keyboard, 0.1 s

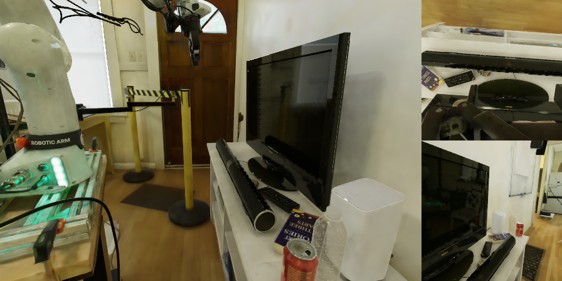R -56 -77 880, 14 98 -10, -16 13 98, 88. Camera 433, 0 27 96, 100 0 0

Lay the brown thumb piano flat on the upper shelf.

> d8 f11 s3
